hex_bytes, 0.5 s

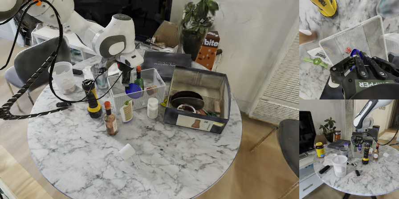R -98 641 742, -2 100 2, 5 -2 100, 9. Camera 742, 1 70 71, 100 -2 0

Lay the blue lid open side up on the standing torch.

7F97FC7DC804805805FFF
